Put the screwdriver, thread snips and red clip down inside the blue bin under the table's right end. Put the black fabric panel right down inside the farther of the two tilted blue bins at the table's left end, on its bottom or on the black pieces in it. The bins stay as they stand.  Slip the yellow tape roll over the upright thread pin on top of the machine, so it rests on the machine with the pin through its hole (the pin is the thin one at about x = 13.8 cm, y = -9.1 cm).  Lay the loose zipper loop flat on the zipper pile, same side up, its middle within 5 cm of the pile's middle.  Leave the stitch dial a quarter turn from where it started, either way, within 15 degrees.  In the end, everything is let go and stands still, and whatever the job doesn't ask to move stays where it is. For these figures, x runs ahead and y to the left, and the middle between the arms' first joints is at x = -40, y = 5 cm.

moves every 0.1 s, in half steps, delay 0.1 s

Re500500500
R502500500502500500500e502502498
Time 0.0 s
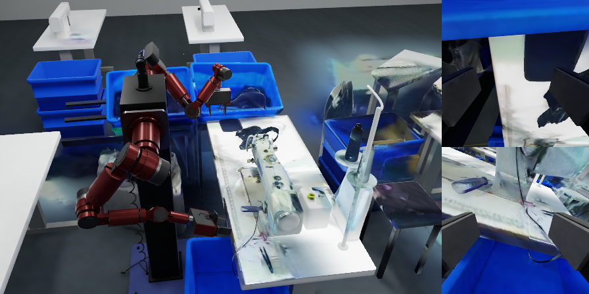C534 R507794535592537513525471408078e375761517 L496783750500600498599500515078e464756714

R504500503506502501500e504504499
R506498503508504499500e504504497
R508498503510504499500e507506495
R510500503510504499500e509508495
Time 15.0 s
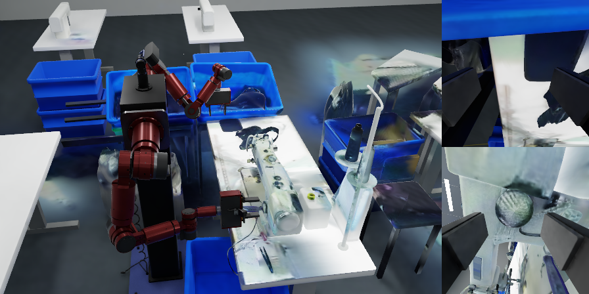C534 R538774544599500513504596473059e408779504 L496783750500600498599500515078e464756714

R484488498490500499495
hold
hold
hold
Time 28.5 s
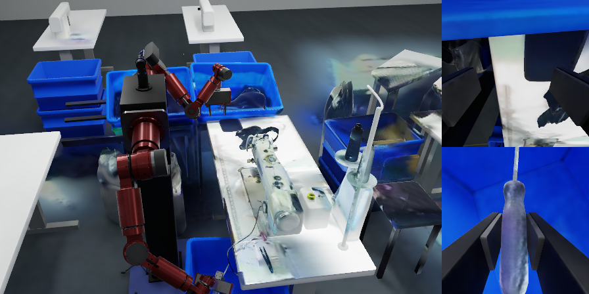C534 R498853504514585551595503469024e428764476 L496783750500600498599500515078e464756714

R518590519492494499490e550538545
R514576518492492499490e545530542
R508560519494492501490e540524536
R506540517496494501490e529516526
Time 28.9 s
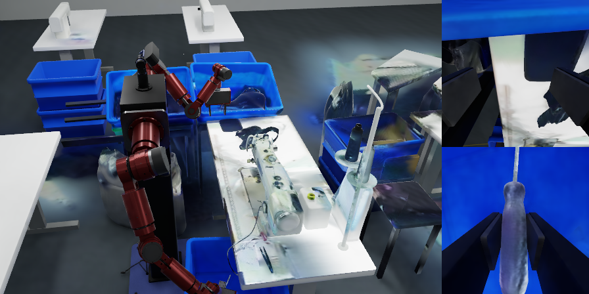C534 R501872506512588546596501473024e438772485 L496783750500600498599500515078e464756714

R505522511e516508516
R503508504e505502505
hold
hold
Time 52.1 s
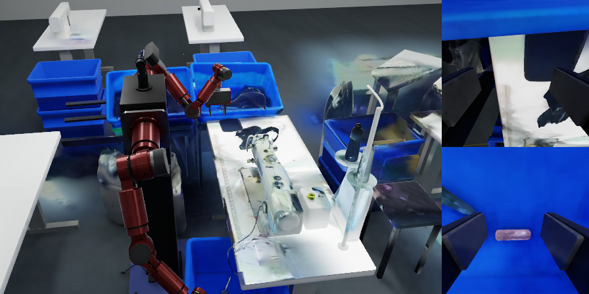C534 R496878459522597492517488402060e429769481 L496783750500600498599500515078e464756714

hold
hold
R500454516
R499410534
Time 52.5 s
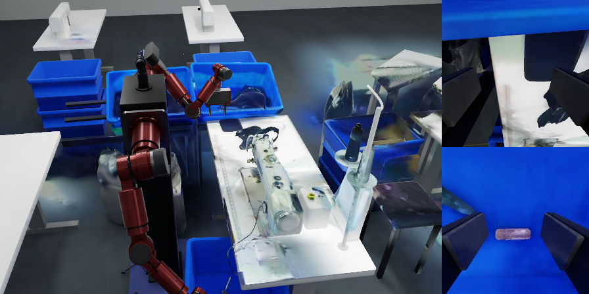C534 R497876461523597492517488402060e428768480 L496783750500600498599500515078e464756714

R496400532
R496400532
R498398532
R500398532
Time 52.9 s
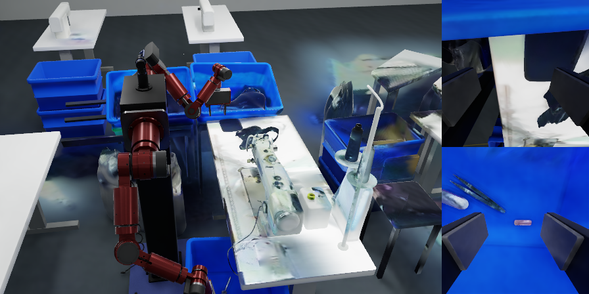C534 R496854469522597492517488402060e420758472 L496783750500600498599500515078e464756714

R504398533501496496500
R506396531503494494500
R508396529505494493500
R512396530506492489500
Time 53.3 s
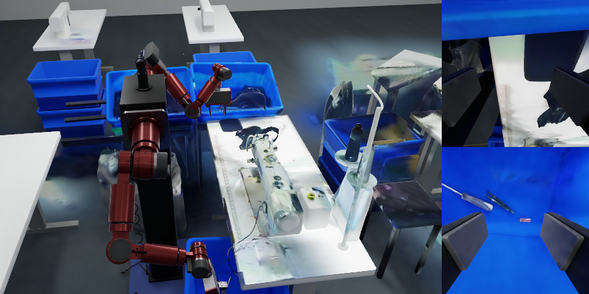C534 R497832477525597495519490402060e416748465 L496783750500600498599500515078e464756714

R512398528508490487500
R515398526510488487500
R515398526508488485495
R517398526508488485495
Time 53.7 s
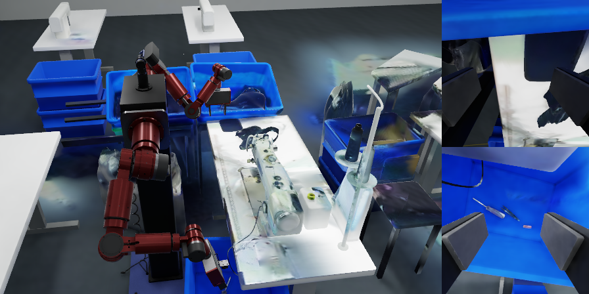C534 R501809484535594504526494404058e412738461 L496783750500600498599500515078e464756714

R514398528510488485500
R517396526510488483500
R517398526510488485500
R518398529510488485500
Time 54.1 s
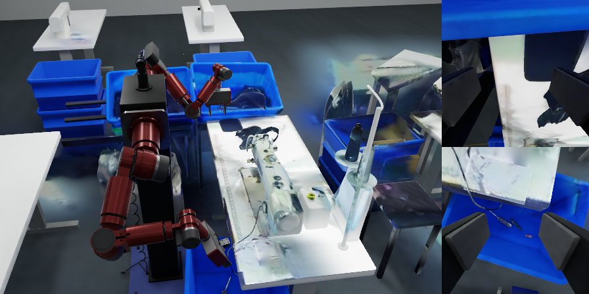C534 R504786490545588515535499406056e409732460 L496783750500600498599500515078e464756714

R512442516505494491500
R504486501
hold
hold
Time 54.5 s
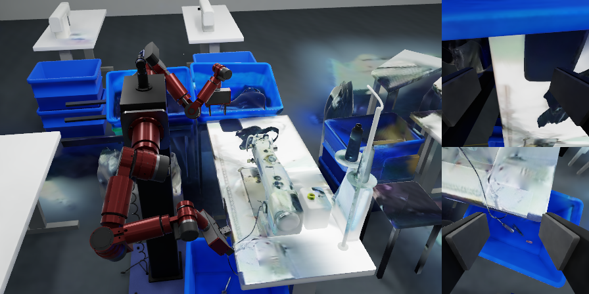C534 R506776493549585520538500408056e409730459 L496783750500600498599500515078e464756714

hold
R502498498e502496498
R507490495e507478493
R511478491499502504500e516452486
R518468488497502506500e527428481
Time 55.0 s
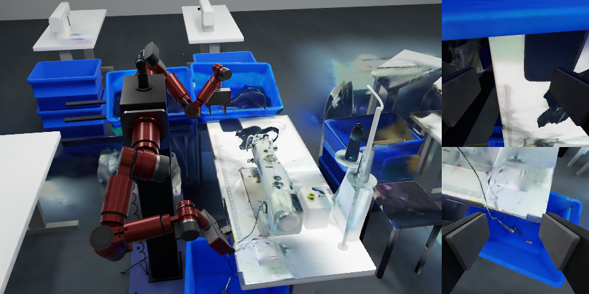C534 R507774493549585520538501407056e411726458 L496783750500600498599500515078e464756714

R528458488497502504500e535410482
R536452491497504506500e544396486
R545446498495506507500e557384494
R554440507495506505500e566378505
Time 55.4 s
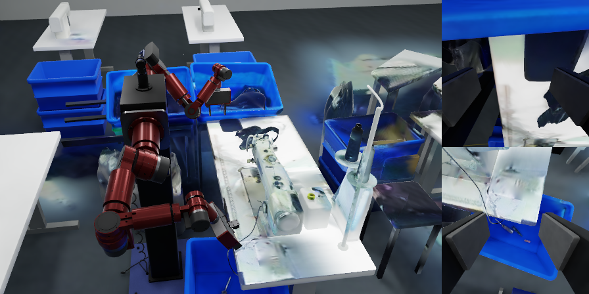C534 R514764491546587518535502406056e419707455 L496783750500600498599500515078e464756714

R562436518496506503500e570378517
R566440533497506504500e579382531
R570446548498504502500e583390545
R575444554496504497500e581400555
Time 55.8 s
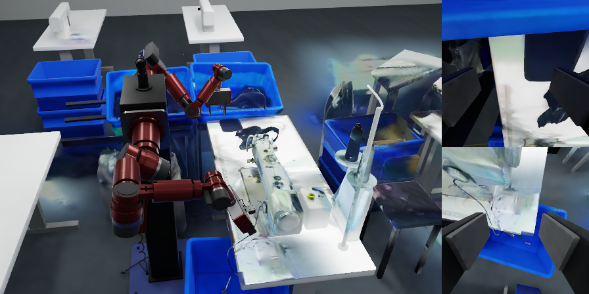C534 R528751497545588516530502404056e435682459 L496783750500600498599500515078e464756714

R572456564496504499500e581414561
R566464567498502500500e576428565
R557472568500502498500e564442563
R546480561e551458555
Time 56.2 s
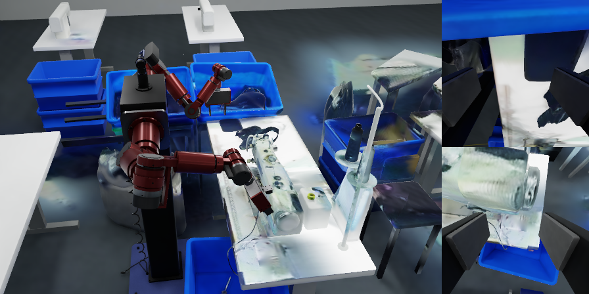C534 R543741511546587514526502404056e450665471 L496783750500600498599500515078e464756714

R534486549e539472541
R520492529e521484525
R507498511e505494509
hold
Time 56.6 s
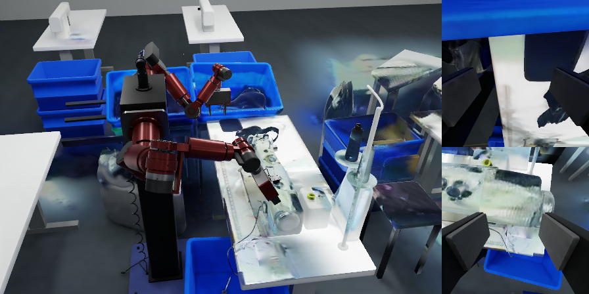C534 R549739520547587513526501403056e458659479 L496783750500600498599500515078e464756714

hold
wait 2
R508498499500500498500e504500503
R527496497496502497500e520496515
R551494499490504499500e544494532
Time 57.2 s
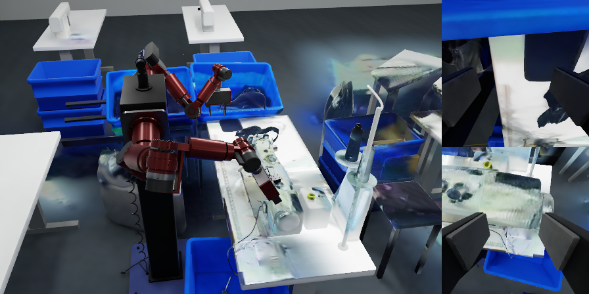C534 R550738520548587513526500403056e460659481 L496783750500600498599500515078e464756714

R574494508488506500500e566496547
R588500520488506500500e581502561
R596508539490504499500e589512572
R597518559494502501500e596524581
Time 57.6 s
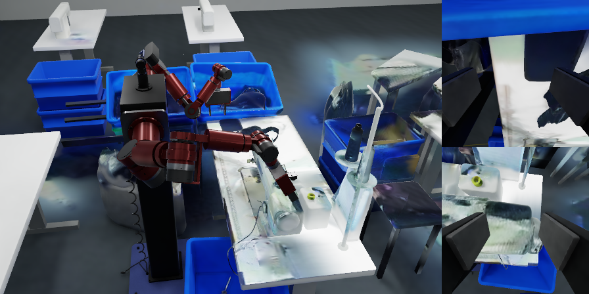C534 R567737522549587503521492403056e474659491 L496783750500600498599500515078e464756714

R592532579496502503500e597540588
R582548594499504504500e593554591
R567562602505504507500e581562587
R549570599507504507500e568568582
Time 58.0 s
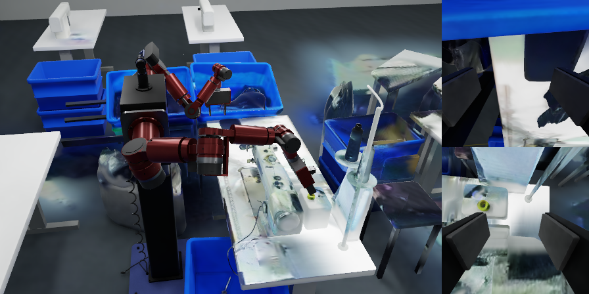C534 R587744538547588500518491402056e493668509 L496783750500600498599500515078e464756714

R532572591509504509500e553566574
R518568577509504509500e540560562
R510554558507504507500e526548546
R504534533505502507500e514530528
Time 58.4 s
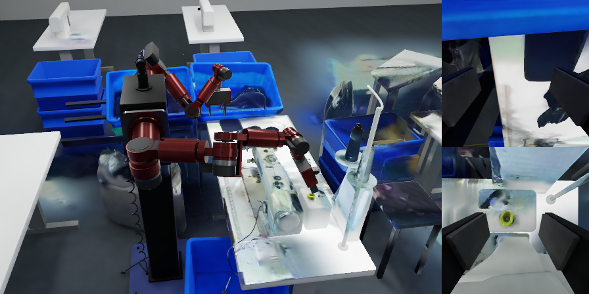C534 R593758556542591504514498401056e503680523 L496783750500600498599500515078e464756714

R500514514e505512511
hold
hold
hold
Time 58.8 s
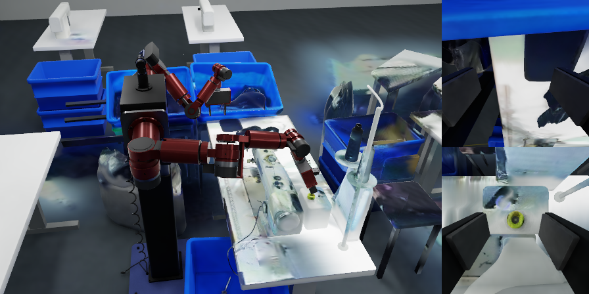C534 R594761559540591506514500401056e505684527 L496783750500600498599500515078e464756714

hold
R504510501500500500495
R506522499500500498495
R502518500
R502518498
R506524499
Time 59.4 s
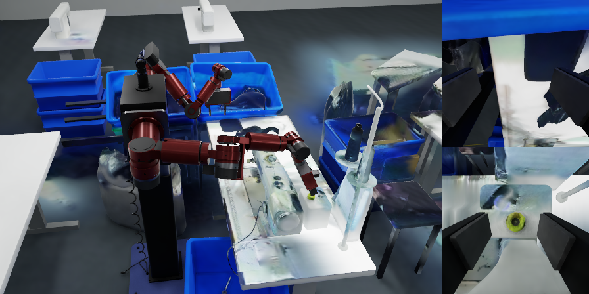C534 R595764559541591506514500401052e506686527 L496783750500600498599500515078e464756714

R504518501
R504518501
R506524501
R504518501
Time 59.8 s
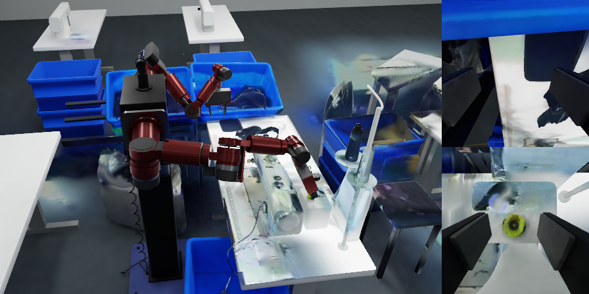C534 R596769559541591506513500401052e507689527 L496783750500600498599500515078e464756714

R504516501
R506522501
R504518503
R500506502500500502472
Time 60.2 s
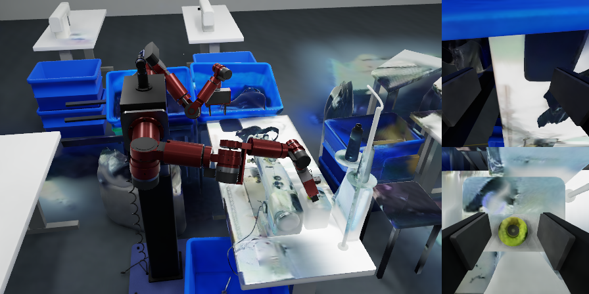C534 R597773559541591506513500401052e508692529 L496783750500600498599500515078e464756714

R500500500500500500472
R500500500500500500488
R500500498500500500493
R502500500500500500493
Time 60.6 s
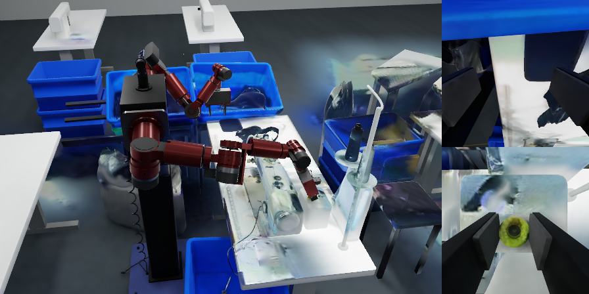C534 R597773559541591506513500401031e508692529 L496783750500600498599500515078e464756714

R500500500500502500493
R491458509
R482416512
R480404528
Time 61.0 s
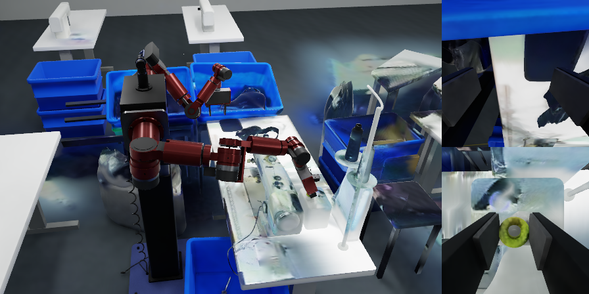C534 R595767560540591506513500401031e507688529 L496783750500600498599500515078e464756714

R474410541
R474412547500498498504
R473412549500498498490
R473414549
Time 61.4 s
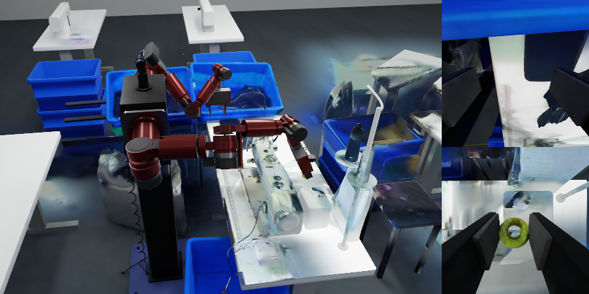C534 R589748568540591506513500401031e502677532 L496783750500600498599500515078e464756714

R473414549500500500504
R486450530
R499486510500500498490
hold
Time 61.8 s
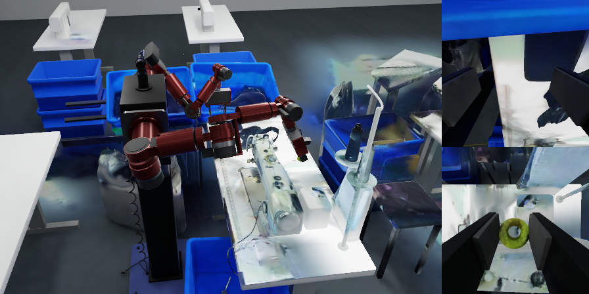C534 R585735576540591506514500401031e499671537 L496783750500600498599500515078e464756714

R500498500500502500504
hold
R502500500500500500490
hold
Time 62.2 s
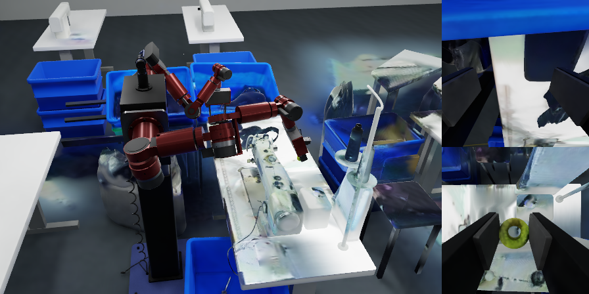C534 R585735576540591505513500401031e499671537 L496783750500600498599500515078e464756714

R500500500500500500504
hold
R500500500500500500490
hold
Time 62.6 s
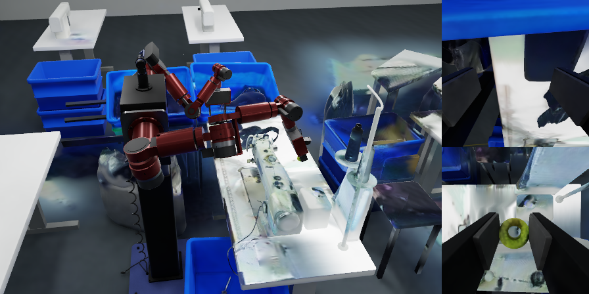C534 R585735576540591505513500401031e499671537 L496783750500600498599500515078e464756714

R491498521500500500504e497496508
R464496572e490488533
R433496626502498500490e478480560
R407496651e470478575
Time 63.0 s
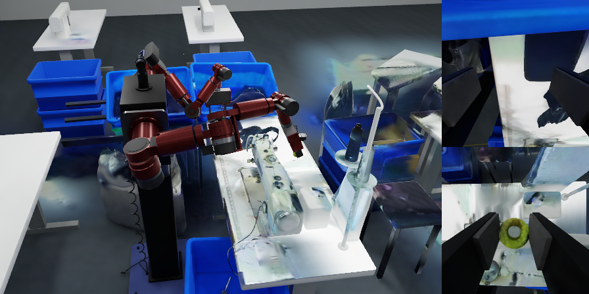C534 R579735587540591506512501401031e497669542 L496783750500600498599500515078e464756714

R396500646498498500504e463480578
R406506619e465484568
R438506570498496498490e476490543
R476502525e490496517
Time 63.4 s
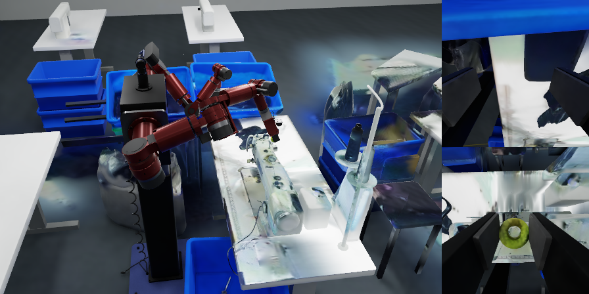C534 R560735613540591506513501401031e491665556 L496783750500600498599500515078e464756714

R496500503498500500504
hold
R500500502500500500490
hold
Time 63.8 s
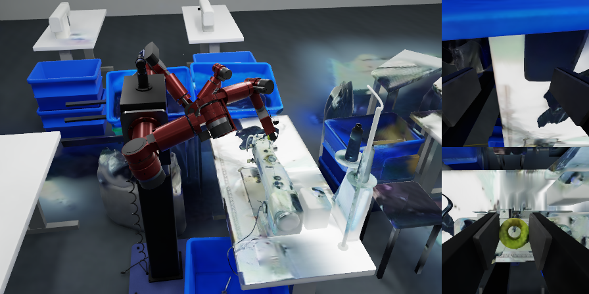C534 R558735615541591505513500401031e489665558 L496783750500600498599500515078e464756714

R500500500500500500504
R500508500
R498514500500500500490
R498520498
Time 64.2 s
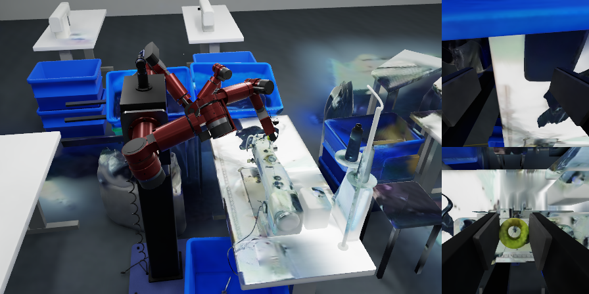C534 R558736616541591506513500401031e490665558 L496783750500600498599500515078e464756714

R500524498500500500504
R500524498
R500524500500500500490
R500524500
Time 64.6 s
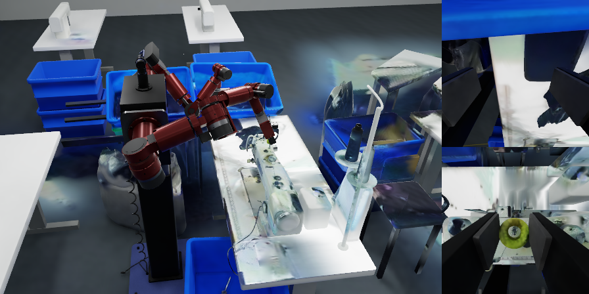C534 R558741615541591506513500401031e491666557 L496783750500600498599500515078e464756714

R500522498500500502504
R500518498
R500514500500500500490
R500512500
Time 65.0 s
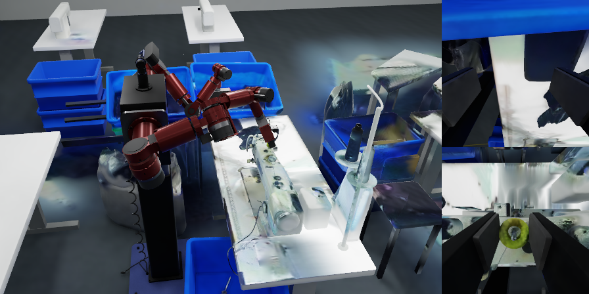C534 R558746615540591506514500401031e492668557 L496783750500600498599500515078e464756714

R500512500500500500504
R500508500500500500519
R500502498500500500518
R500500498500500500506
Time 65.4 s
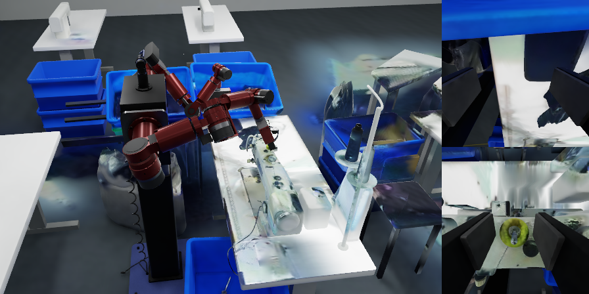C534 R558748615540591506514500401045e492668557 L496783750500600498599500515078e464756714

hold
hold
hold
R498454498
R494408497
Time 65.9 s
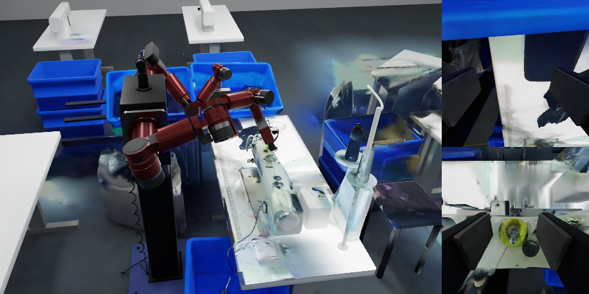C534 R558746615540592506514500401049e491667556 L496783750500600498599500515078e464756714

R477400489
R460406481
R478444485
R498484498
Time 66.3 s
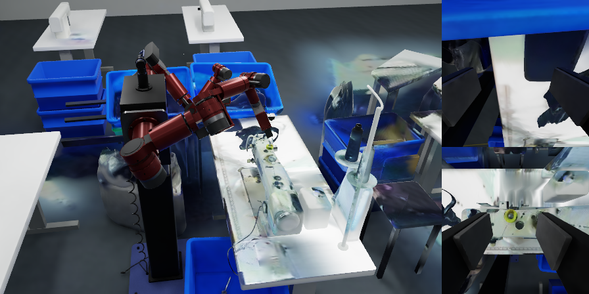C534 R552727612540591506514500401049e486659553 L496783750500600498599500515078e464756714

hold
hold
hold
L506508503e496508503
L520532505504498497500e484526514
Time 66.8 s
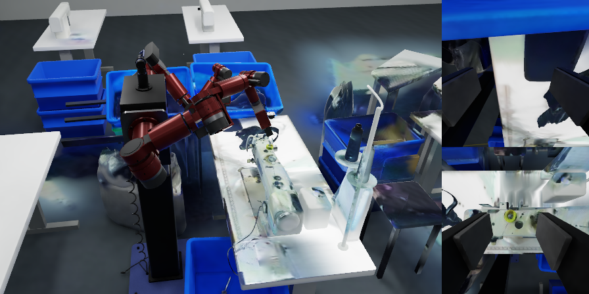C534 R552726612540591506514500401049e485658553 L496783751500600498599500515078e463757715

L528558502507496495500e467548522
L525574493504496497500e460554527
L518570488e460548525
L506548489e473530519
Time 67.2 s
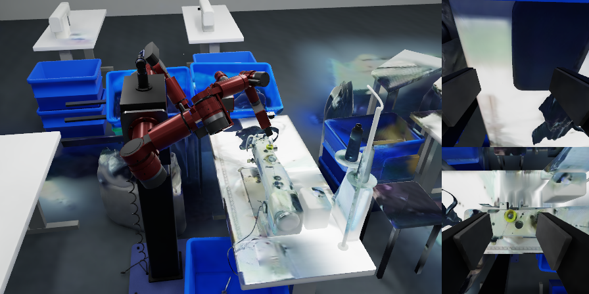C534 R552726612540591506514500401049e485658553 L503795749504600501598496518078e457765718

L499520496e489512507
L498504500
hold
hold
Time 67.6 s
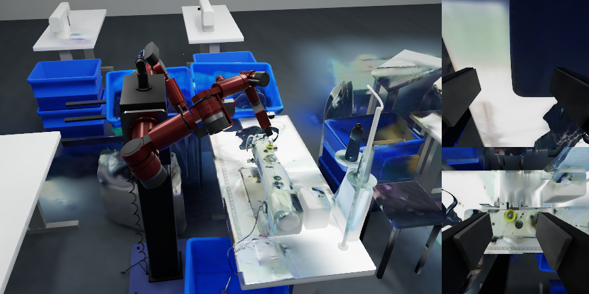C534 R552726612540591506514500401049e485658553 L503800749503600501598496518078e454769720

hold
L500502500498498500460
L500504500498498500460
L500506500500500500465
L500506500500498500483
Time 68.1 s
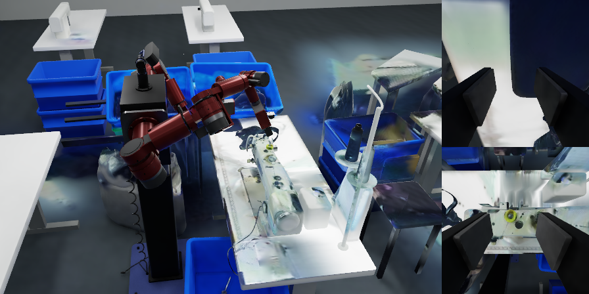C534 R552726612540591506514500401049e485658553 L503800749504600501598496518037e454769720

L500504500500498500494
L500504500
L500506500
L500506500
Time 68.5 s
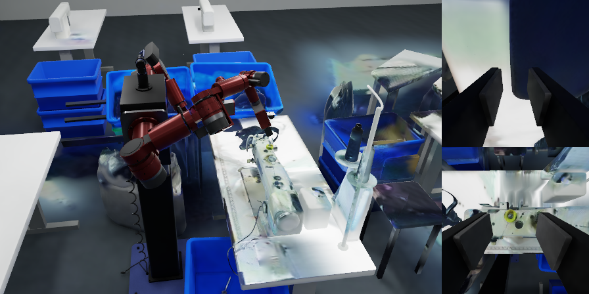C534 R552726612540591506514500401049e485658553 L503801749504600501598496519027e454769720

L500506500
L500506500
L498504500498498500500
L498504500
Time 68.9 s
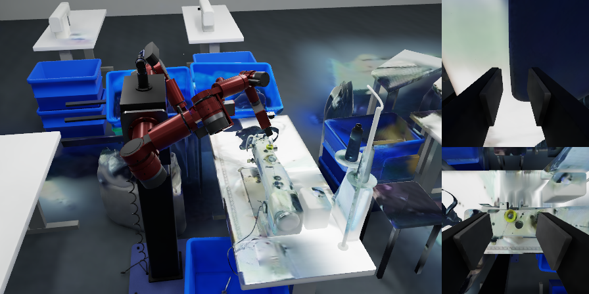C534 R552726612540591506514500401049e485658553 L503802749504600501598496519027e453770720

L500506502
L500506500
L500504500
L500504500
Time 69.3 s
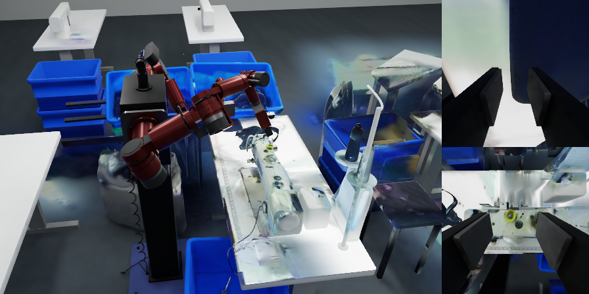C534 R552726612540591506514500401049e485658553 L503803749504600501598496519027e453770720

L500506500500498500500
L500506500
L498504500
L498504500
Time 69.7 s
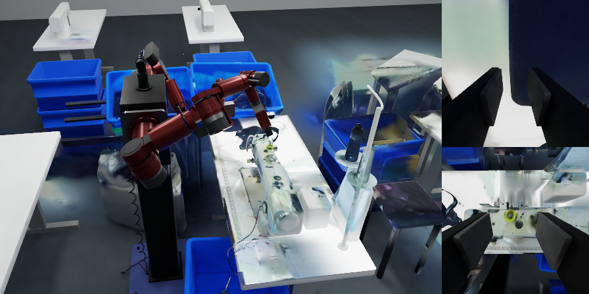C534 R552726612540591506514500401049e485658553 L503804749504600501598496520027e452770720

L500504500
L500504500
L500504500
hold
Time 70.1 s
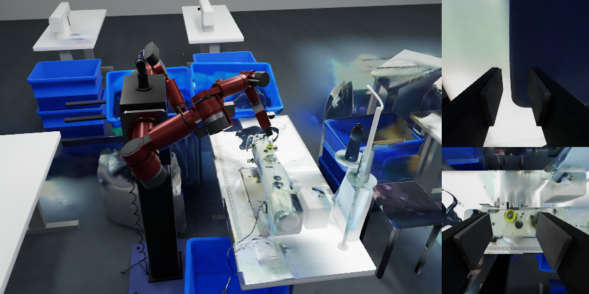C534 R552726612540591506514500401049e485658553 L503805749504600501598496520027e452770720

L500504500
L500504500
hold
L500504500
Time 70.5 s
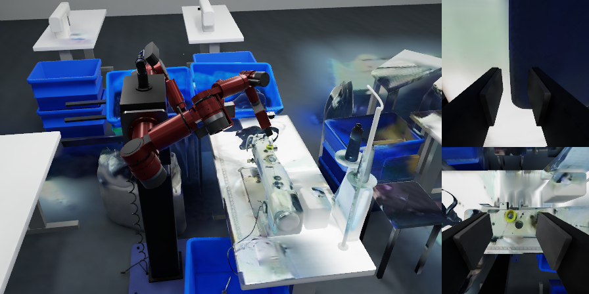C534 R552726612540591506514500401049e485658553 L503805749504600501598496520027e452771720

L500504500
L498502500
L500500500
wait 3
L500500500500500500473
